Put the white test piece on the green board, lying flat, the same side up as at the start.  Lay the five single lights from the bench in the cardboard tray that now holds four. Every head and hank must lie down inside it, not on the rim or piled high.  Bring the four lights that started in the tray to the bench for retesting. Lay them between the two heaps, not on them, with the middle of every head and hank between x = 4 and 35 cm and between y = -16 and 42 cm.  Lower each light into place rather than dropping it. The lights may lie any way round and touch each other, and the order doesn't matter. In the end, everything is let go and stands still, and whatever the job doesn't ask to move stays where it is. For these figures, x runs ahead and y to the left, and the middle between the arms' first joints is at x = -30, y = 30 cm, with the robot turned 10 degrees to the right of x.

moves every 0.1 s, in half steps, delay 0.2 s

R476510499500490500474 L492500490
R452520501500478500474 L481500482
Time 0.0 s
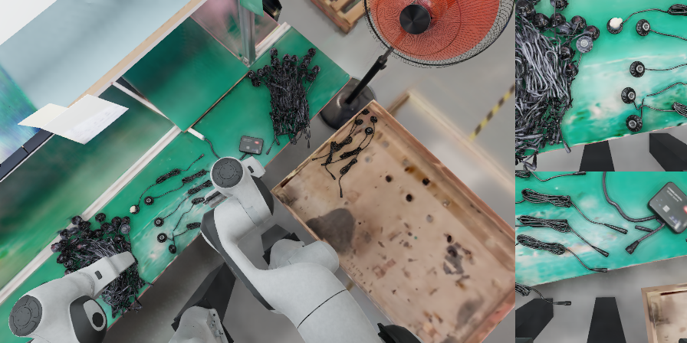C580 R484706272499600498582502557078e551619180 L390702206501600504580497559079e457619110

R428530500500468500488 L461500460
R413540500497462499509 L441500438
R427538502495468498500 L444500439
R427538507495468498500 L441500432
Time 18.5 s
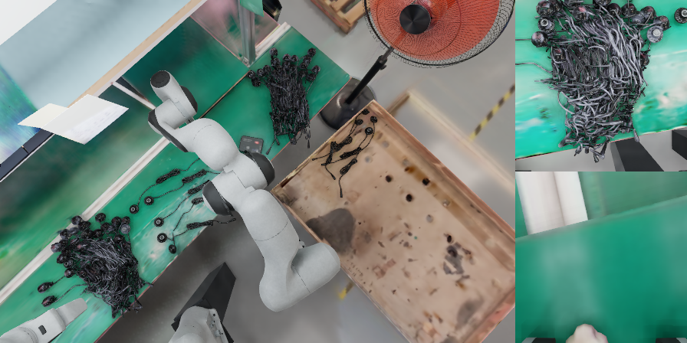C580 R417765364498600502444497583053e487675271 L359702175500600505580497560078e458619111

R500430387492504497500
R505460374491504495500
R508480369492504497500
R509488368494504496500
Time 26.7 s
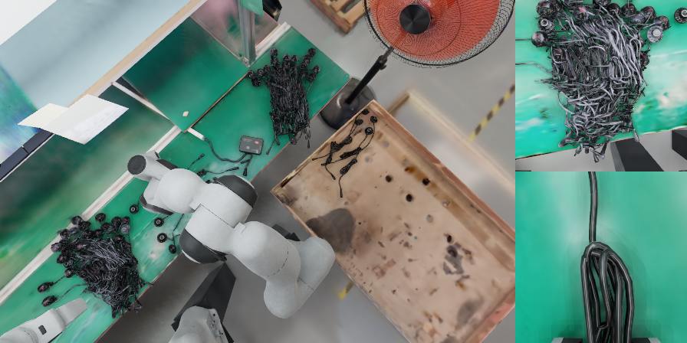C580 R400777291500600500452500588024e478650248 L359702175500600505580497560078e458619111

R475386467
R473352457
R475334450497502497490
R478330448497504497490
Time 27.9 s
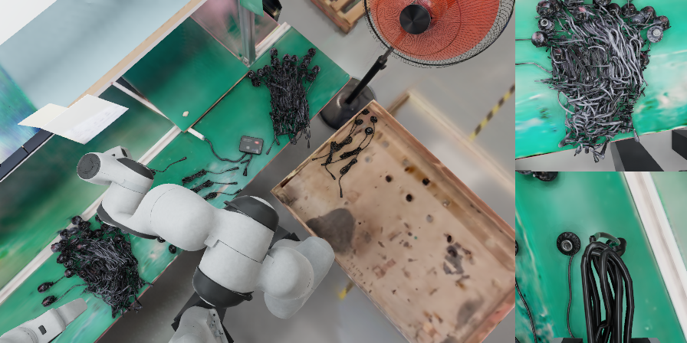C580 R395727284499600503458497591024e493628233 L359702175500600505580497560078e458619111

R630482506493500499490
R624486506494500500490
R618488507494498502490
R616486508495498504490
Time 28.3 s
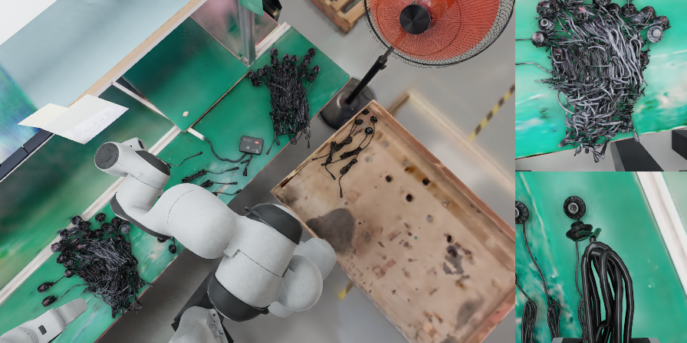C580 R412724289502600502460499592024e502622230 L359702175500600505580497560078e458619111

R617486509495498504490
R616484508495498504490
R616484508495498504490
R616484508495500504490
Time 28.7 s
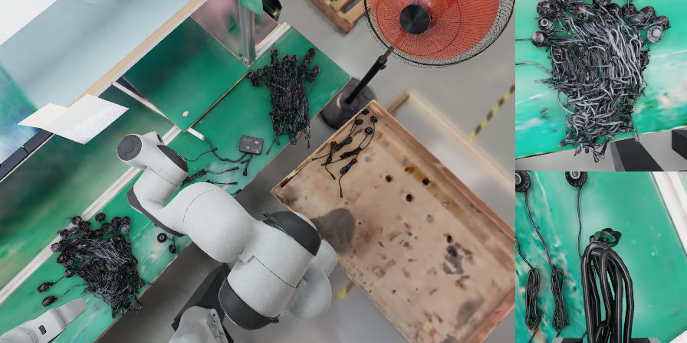C580 R426724294502600502461499592024e508619227 L359702175500600505580497560078e458619111

R615486506496500506490
R613486506496500506490
R613486506498498505490
R613486505
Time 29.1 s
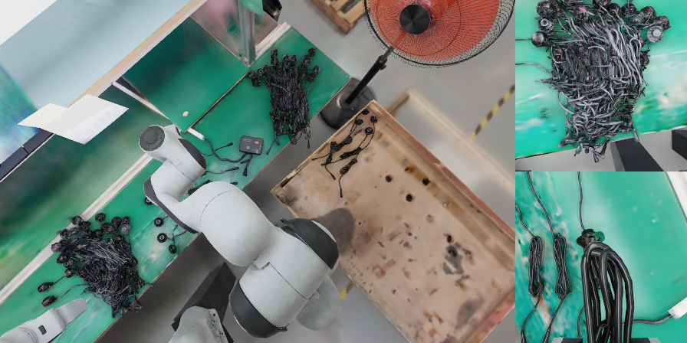C580 R440723299502600501463500593024e514616224 L359702175500600505580497560078e458619111

R611488505498498505490
R610488504496500506490
R608488504496500506490
R608488504496500506490
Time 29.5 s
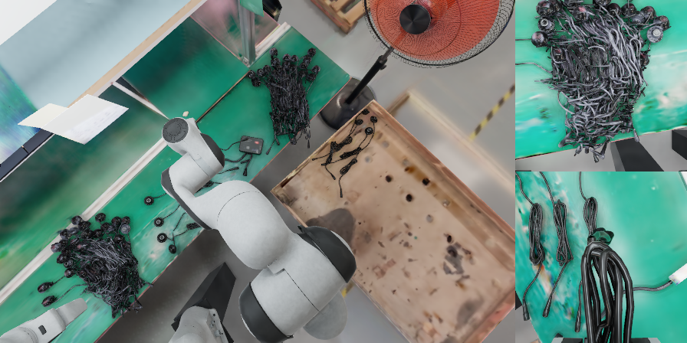C580 R455722305502600501464500593024e519615221 L359702175500600505580497560078e458619111

R606488505496498506490
R604488504498498505490
R603488502498498505490
R605490501498498505490
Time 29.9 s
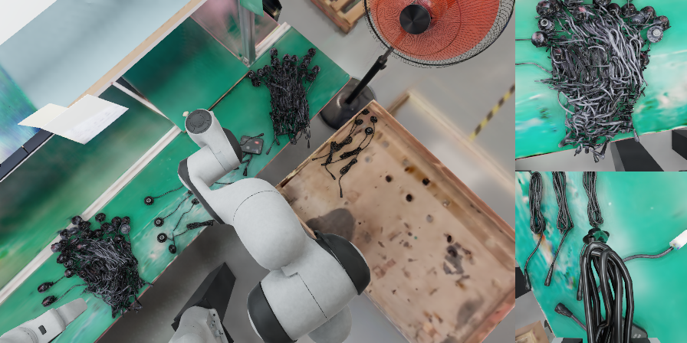C580 R469721310503600501466500594024e523614219 L359702175500600505580497560078e458619111

R605490501498498505490
R606490499
R605490497498498505490
R604490495
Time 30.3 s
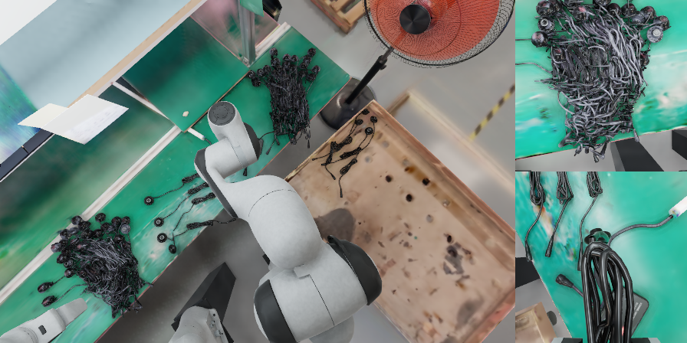C580 R483721314502600500468500595024e526613218 L359702175500600505580497560078e458619111

R605490491500498504490
R606490488
R605490486499498503490
R605492482
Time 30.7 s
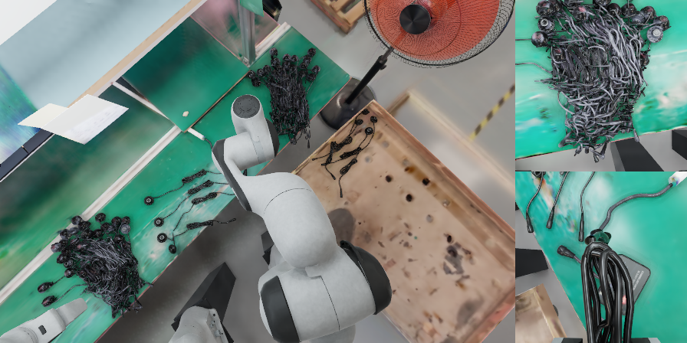C580 R498720318501600500470500595024e529613217 L359702175500600505580497560078e458619111

R604492480
R603492476499496503490
R603492472
R602492470500496504490
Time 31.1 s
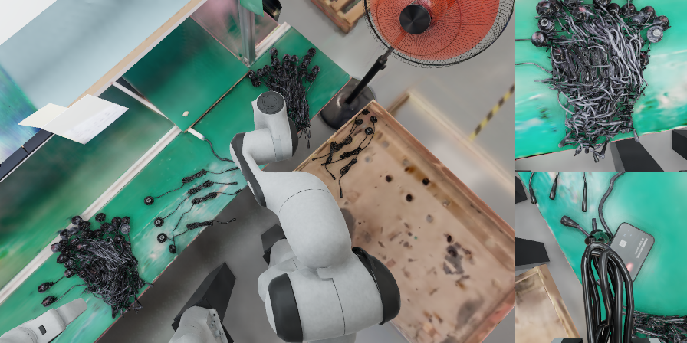C580 R513720320501600500471500596024e532613216 L359702175500600505580497560078e458619111

R601492466500496504490
R600492464500498504490
R598494461
R596494460
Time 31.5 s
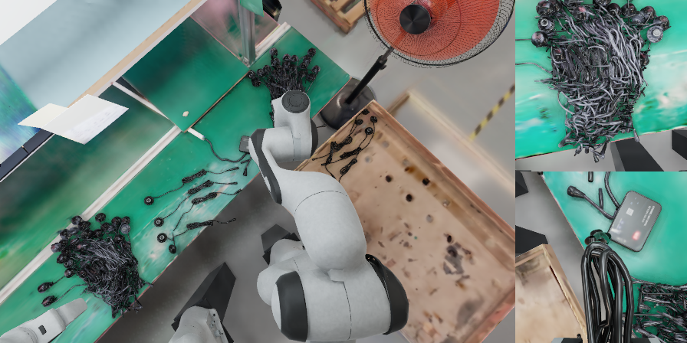C580 R529719320501600500473500596024e535613215 L359702175500600505580497560078e458619111

R594496454499496503490
R593496452
R592496450
R590496447500496504490
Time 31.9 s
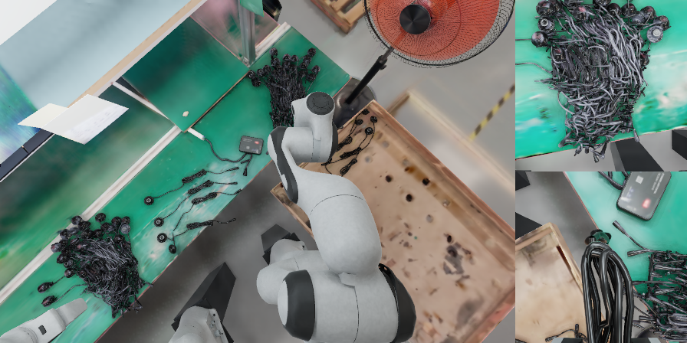C580 R544720318502600500475501597024e537613213 L359702175500600505580497560078e458619111

R589496443500496504490
R586496442500496506490
R583496439500496506490
R580496438500496506490
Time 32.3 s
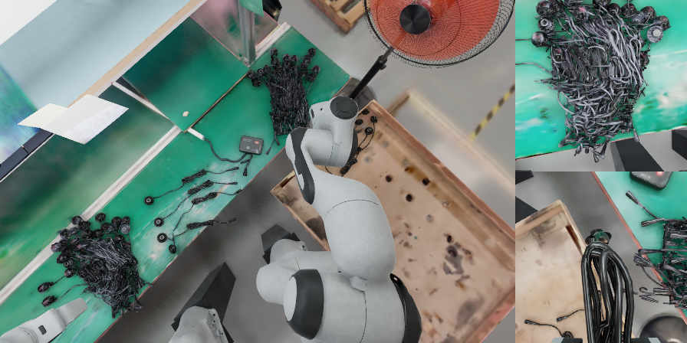C580 R559720315502600499476501597024e540613211 L359702175500600505580497560078e458619111

R578498437502496506490
R572498435502496506490
R562498437502496506490
R549498442502496506490
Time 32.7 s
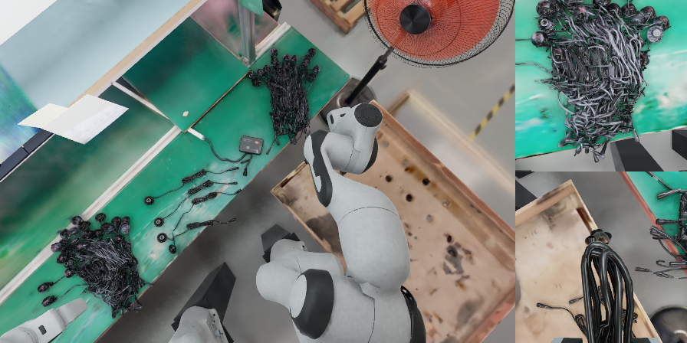C580 R574720310502600499478501598024e542613209 L359702175500600505580497560078e458619111

R535498450502494506490
R524498455502494506490
R510500463502494506490
R507500465502494506490
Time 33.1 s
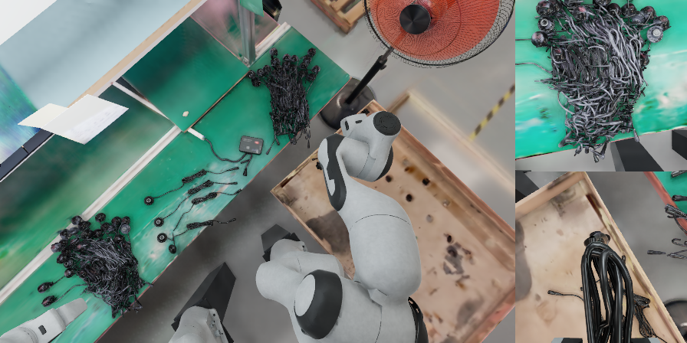C580 R583720305502600499479501598024e543613207 L359702175500600505580497560078e458619111

R503498466502492506490
R503498466502492506490
R505498465502492506490
R505498465502494506490
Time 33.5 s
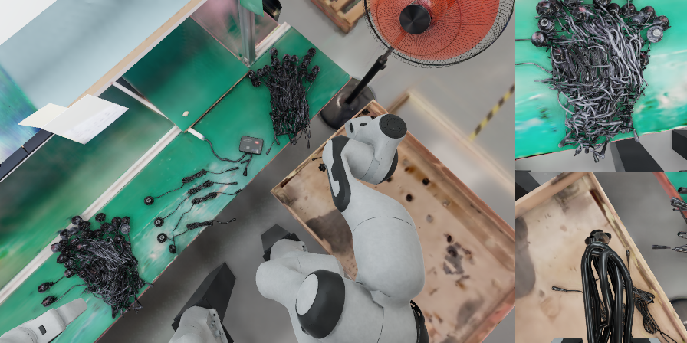C580 R586720303502600499480502598024e543613207 L359702175500600505580497560078e458619111

R505498465502494506490
R500498470502494506490
R495498472502492506490
R490496476502492506490
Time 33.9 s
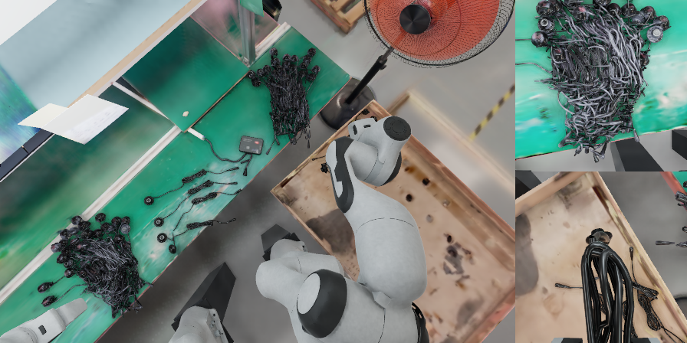C580 R589720302502600498480502598024e544613207 L359702175500600505580497560078e458619111

R488496477502492506490
R488496477502492506490
R488496477502492506490
R488496477502494506490
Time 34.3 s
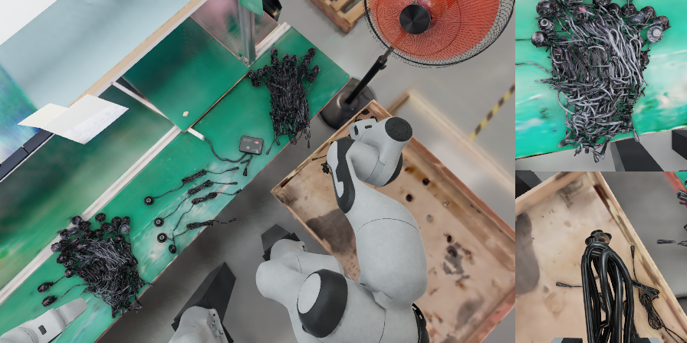C580 R589720302502600498479502598024e544613206 L359702175500600505580497560078e458619111

R488496481502496506490
R491496489
R494498496
hold
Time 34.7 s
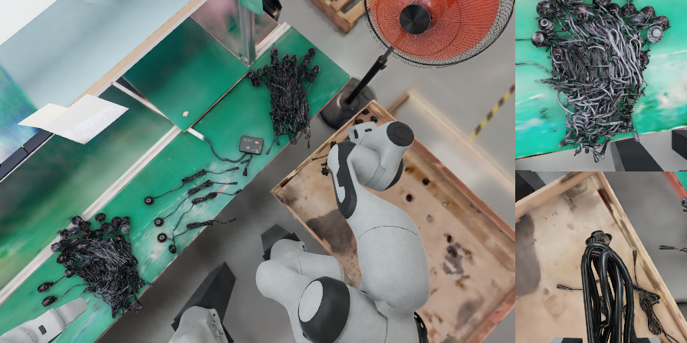C580 R588720299500600500477500597024e544613203 L359702175500600505580497560078e458619111

R500502504
R502504504
R502504504
R503504503
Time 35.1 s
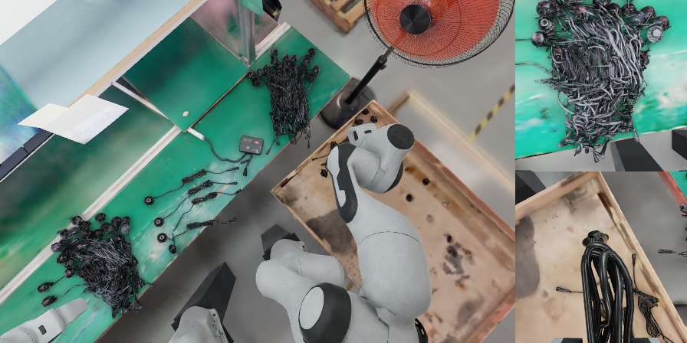C580 R587720298499600501476499597024e544613201 L359702175500600505580497560078e458619111

R504504505
R504502505
R504502505
R504502505
R504502505
R504502505
R504502505
R502500506
R502500504
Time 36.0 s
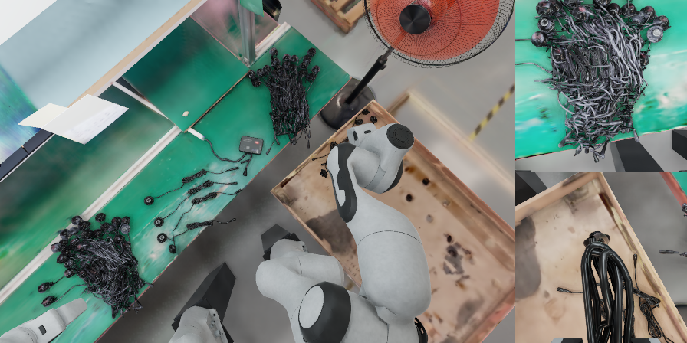C580 R587720298499600500476500597024e544613202 L359702175500600505580497560078e458619111

hold
hold
hold
hold
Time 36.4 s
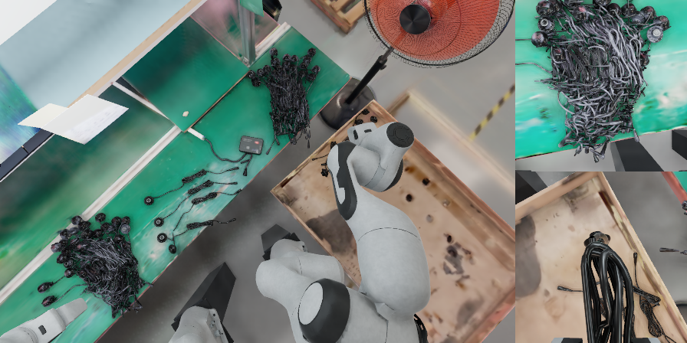C580 R588720299500600499476500597024e544613203 L359702175500600505580497560078e458619111

R517510480502504499490
R535522459502508499490
R546530444502510499490
R554540432502512499490
R556546427503510497490
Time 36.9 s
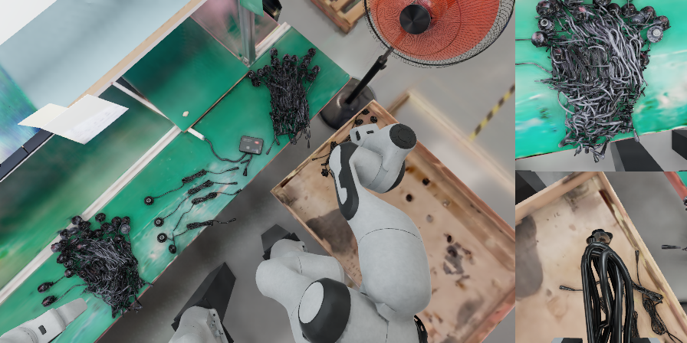C580 R591721296499600499481501598024e544613203 L359702175500600505580497560078e458619111

R558548426503508497490
R557548424503506497490
R557548424503506497490
R556548427502506495490
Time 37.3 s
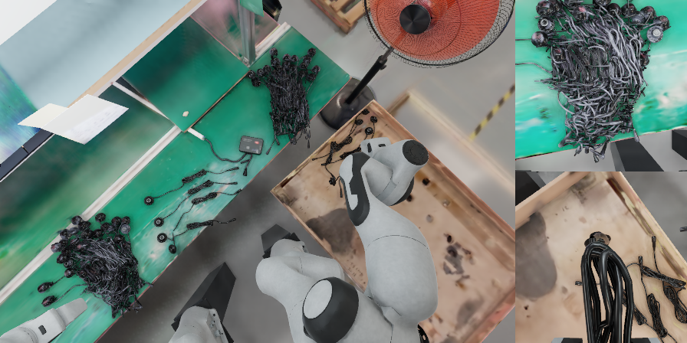C580 R600726286498600499489501599024e545613202 L359702175500600505580497560078e458619111

R556548427502506495490
R554550427502506495490
R554550427502506495490
R554550427502506495490
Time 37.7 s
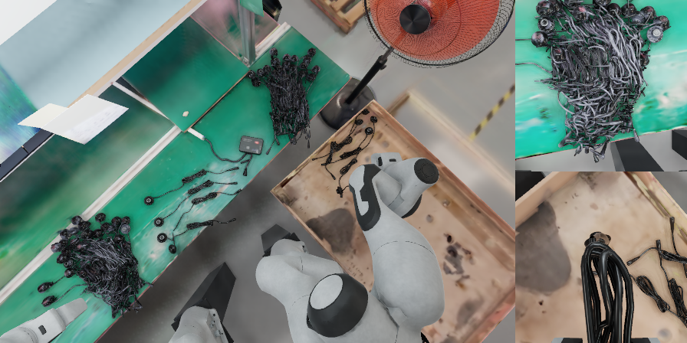C580 R609732275498600499496501600024e546614202 L359702175500600505580497560078e458619111

R554550427503506497490
R553550430503506497490
R553550430503508497490
R553552430501508497490
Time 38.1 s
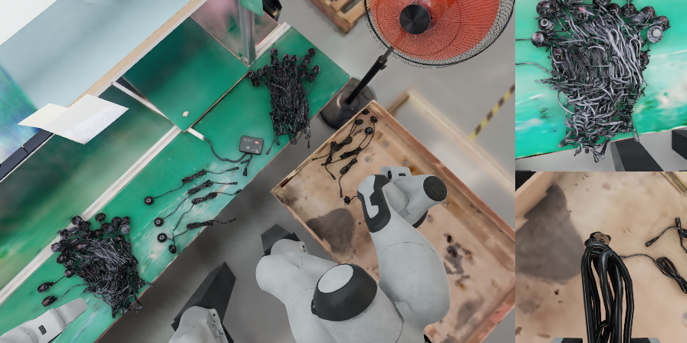C580 R619738264499600500502500600024e548614206 L359702175500600505580497560078e458619111

R553552430501508497490
R557550430498508496490
R561548429496508495490
R566546429495508493490
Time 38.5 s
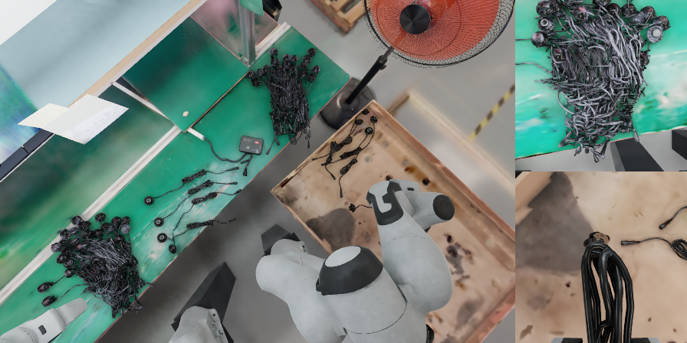C580 R626744254497600503509497600024e550615214 L359702175500600505580497560078e458619111

R573546430493508494490
R573548432493506494490
R575548436494506496490
R579550445494502496490
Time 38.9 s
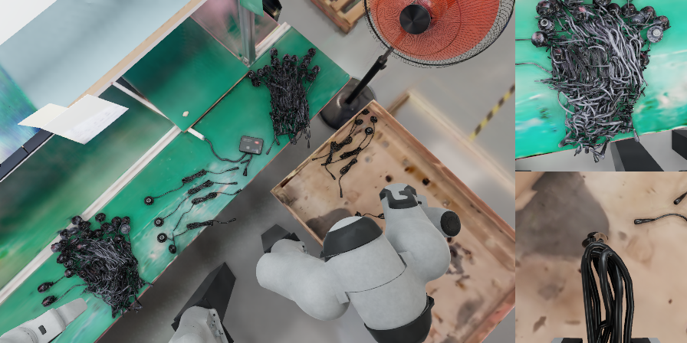C580 R635750245498600503515497599024e554619226 L359702175500600505580497560078e458619111

R584550452494500496490
R586550457495496498490
R590552466495496498490
R593552474
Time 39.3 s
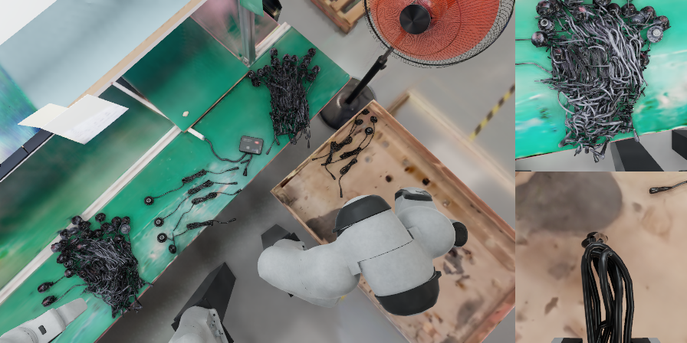C580 R646757237500600502517498598024e563625236 L359702175500600505580497560078e458619111

R594550480
R597550483
R598550485
R600548484
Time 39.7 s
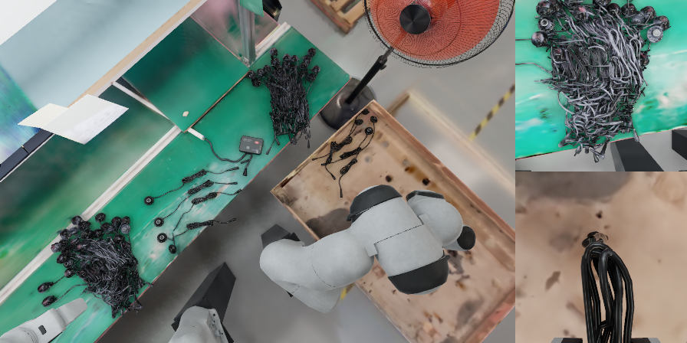C580 R658764234500600501517499598024e573634241 L359702175500600505580497560078e458619111

R597550483
R597554483
R593554483
R589558484
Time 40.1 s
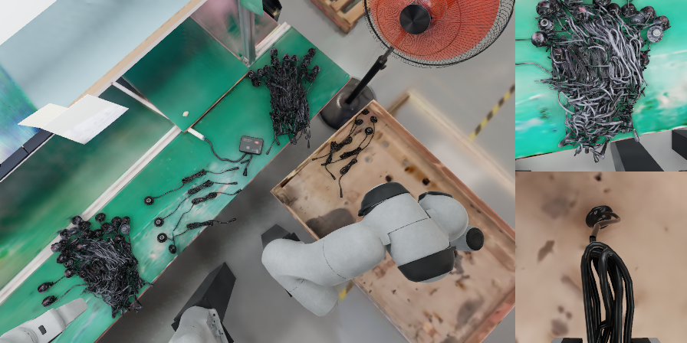C580 R670772232499600500517500598024e584644243 L359702175500600505580497560078e458619111

R585564486
R578560489
R576564490
R576566490
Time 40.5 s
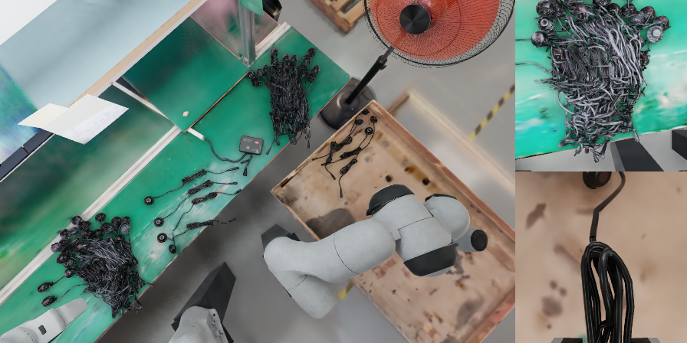C580 R680782230499600500518500598024e593655243 L359702175500600505580497560078e458619111

R570558490
R570550490
R567542489
R570534490
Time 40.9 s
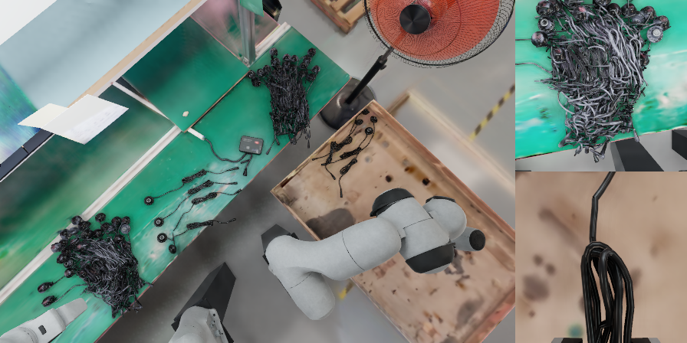C580 R687793229498600500517500599024e599666241 L359702175500600505580497560078e458619111

R572530491
R570524492
R568518491
R553512493
